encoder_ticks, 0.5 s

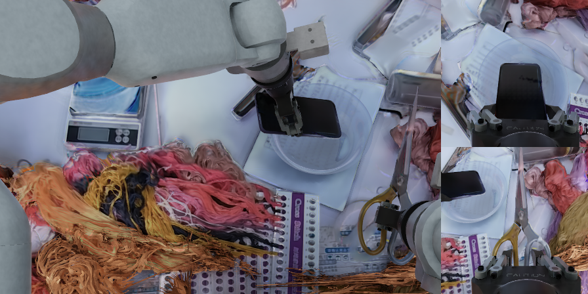R joints 43 24 -81 136 153 -7 75, 368 -209 180, 35 -6 -94, -17 -99 0, 33. L joints 131 81 -73 -73 -93 30 26, 564 -49 110, 9 -32 -94, -97 -26 0, 82. Camera 116 27 942, 40 6 -91, 14 -99 0
2543,2317,1131,3593,3785,1970,2902,33,3540,2971,1214,1217,991,2393,2347,82

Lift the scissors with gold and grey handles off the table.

2575,2304,1121,3590,3793,1936,2891,0,3550,2988,1209,1230,983,2400,2340,42
